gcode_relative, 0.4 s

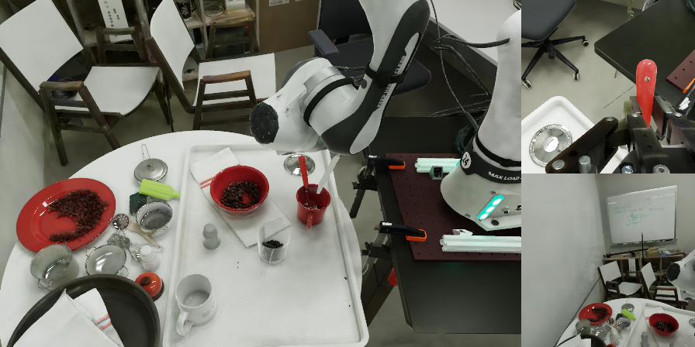R 271 -136 260, -58 -56 -59, -71 71 2, 15. Camera 458 556 889, 2 -67 -74, -100 -3 0

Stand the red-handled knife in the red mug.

G91 G1 X-0.7 Y-0.4 Z0.5 A0.1 B0.3 C0.0 S0.4
